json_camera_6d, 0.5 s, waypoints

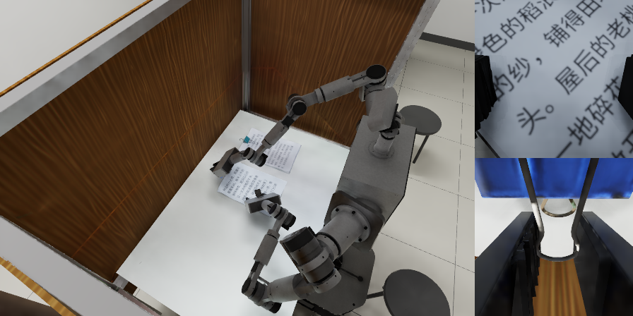R -117 51 1432, -55 24 80, -45 72 -53, 20. L 88 195 1337, -18 0 98, 96 -24 17, 72. Camera 1207, 0 -60 -80
{"right": {"position": [-0.117, 0.051, 1.432], "rotation": [0.701, 0.654, 0.286, -0.451, 0.716, -0.533], "gripper": 0.020}, "left": {"position": [0.088, 0.195, 1.337], "rotation": [-0.235, -0.971, -0.047, 0.956, -0.239, 0.172], "gripper": 0.072}}

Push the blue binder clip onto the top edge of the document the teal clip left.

{"right": {"position": [-0.116, 0.053, 1.434], "rotation": [0.708, 0.651, 0.276, -0.451, 0.716, -0.532], "gripper": 0.018}, "left": {"position": [0.089, 0.198, 1.338], "rotation": [-0.238, -0.970, -0.037, 0.956, -0.241, 0.167], "gripper": 0.072}}
